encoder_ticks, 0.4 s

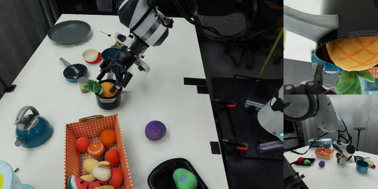R joints -50 37 40 -115 73 152 -131, 677 -44 103, 57 58 -57, -71 70 0, 88. Camera 481 507 668, 6 -68 -74, -100 -9 0
1479,2471,2503,740,2878,3781,556,88

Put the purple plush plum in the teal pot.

1454,2430,2504,709,2873,3758,566,88
